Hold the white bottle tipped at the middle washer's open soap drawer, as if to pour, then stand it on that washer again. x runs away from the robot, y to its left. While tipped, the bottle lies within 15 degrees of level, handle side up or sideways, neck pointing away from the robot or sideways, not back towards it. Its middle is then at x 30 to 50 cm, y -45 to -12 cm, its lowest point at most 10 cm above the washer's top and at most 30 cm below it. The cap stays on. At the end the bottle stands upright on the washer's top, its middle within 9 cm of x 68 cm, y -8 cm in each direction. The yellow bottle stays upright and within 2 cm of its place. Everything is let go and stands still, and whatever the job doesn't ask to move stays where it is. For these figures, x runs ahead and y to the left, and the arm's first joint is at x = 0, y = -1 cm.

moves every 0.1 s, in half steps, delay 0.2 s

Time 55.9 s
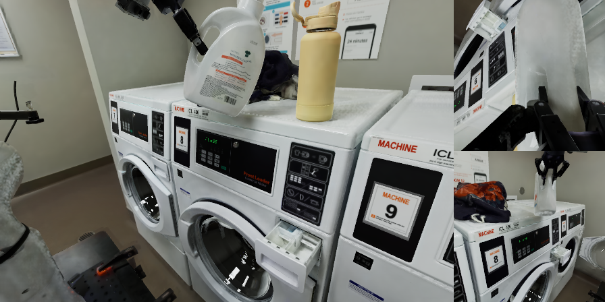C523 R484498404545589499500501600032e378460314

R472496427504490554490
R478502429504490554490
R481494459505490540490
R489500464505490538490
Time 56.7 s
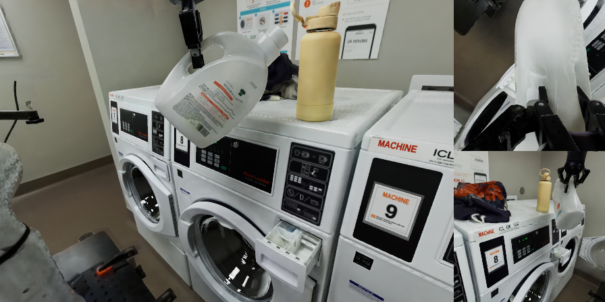C523 R483506379503600497499503600031e386458312

R499504468507492538490
R505512466507492540490
R507518466507492540490
R503512474507492536490
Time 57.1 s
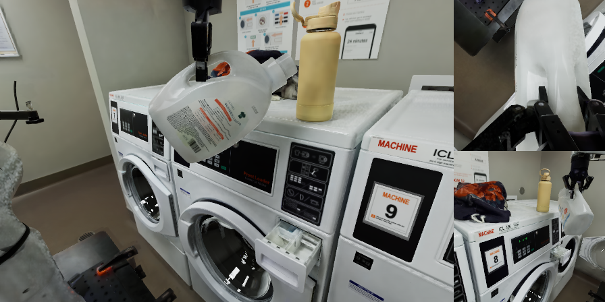C523 R486512370485599497499503600031e393457314

R505520474507494540490
R505524476507494542490
R501520482507494538490
R502520490507494536490
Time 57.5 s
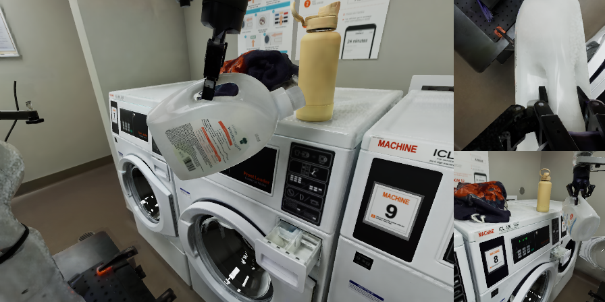C523 R488520362469595496498504600031e402457317

R498514498509494532490
R492506504509494528490
R490498508509494524490
R488490510511494522490
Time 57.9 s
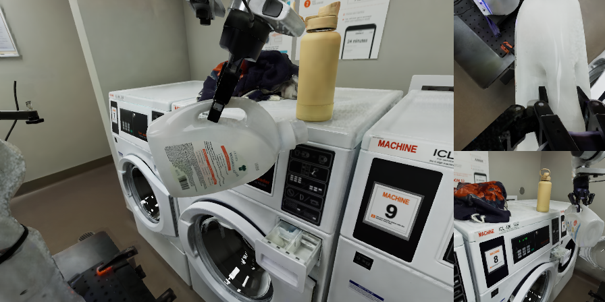C523 R490529357455589495498505600031e410457320

R488482512511496518490
R486480514511496516490
R487478516511496516490
R485478517511496516490
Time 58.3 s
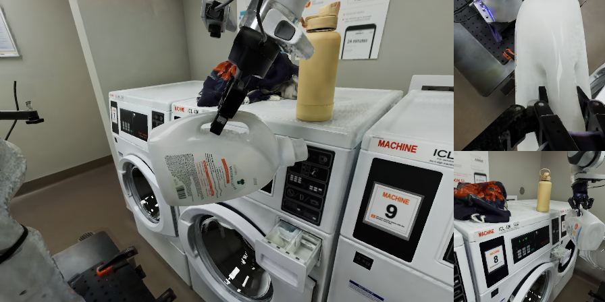C523 R491533355450586494497505600031e415458322

R485480517511496516490
R487478518510496514490
R487472518510496512490
R485466521510496510490
